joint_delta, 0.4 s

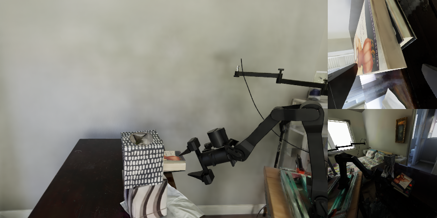R joints -12 107 46 30 -5 87, 468 -82 56, 86 -9 -51, -51 5 -86, 86. Camera 294 674 506, 34 -90 -26, -93 -37 5

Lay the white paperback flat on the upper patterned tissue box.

R502500501502502500500
